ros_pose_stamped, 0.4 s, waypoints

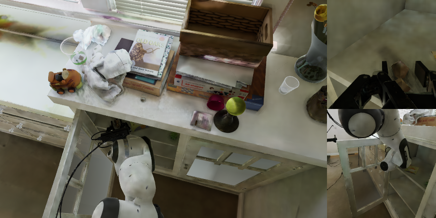R 813 99 19, 89 31 -33, 32 -95 0, 46. Camera 332 -178 1112, 46 1 -89, 3 -100 0
pose: {position: {x: 0.8130, y: 0.0992, z: 0.0195}, orientation: {x: -0.803, y: -0.134, z: -0.573, w: 0.095}}
gripper: {position: 0.0464}

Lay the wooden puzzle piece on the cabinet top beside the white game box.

pose: {position: {x: 0.8162, y: 0.1010, z: 0.0144}, orientation: {x: -0.802, y: -0.135, z: -0.573, w: 0.101}}
gripper: {position: 0.0059}
